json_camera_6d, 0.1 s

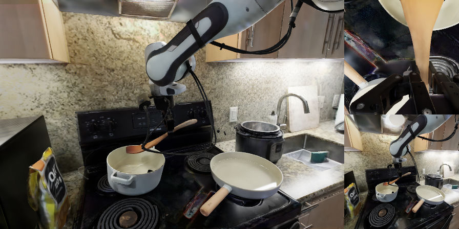R -8 80 685, 16 94 31, -21 -27 94, 17. Camera 464, -3 -97 -26
{"arm": {"position": [-0.008, 0.080, 0.685], "rotation": [-0.965, 0.214, -0.154, -0.210, -0.271, 0.939], "gripper": 0.017}}

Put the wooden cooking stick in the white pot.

{"arm": {"position": [-0.048, 0.087, 0.697], "rotation": [-0.963, 0.220, -0.155, -0.211, -0.263, 0.942], "gripper": 0.000}}
